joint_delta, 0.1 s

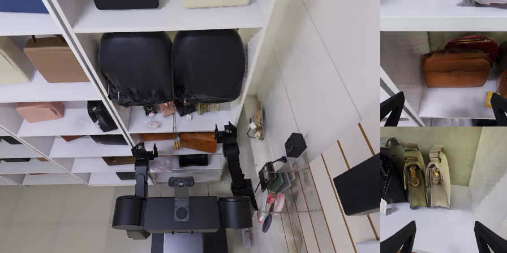R joints -16 18 8 -126 -14 -8 54, 462 -209 447, 99 13 -10, 14 -99 8, 68. L joints -2 -5 3 114 5 0 -41, 442 235 263, 94 1 -34, 1 -100 -1, 99. Camera -140 -46 1446, 51 1 -86, -2 -100 -2

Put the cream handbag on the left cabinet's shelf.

R438501516562472519506501 L500500500500500500500499
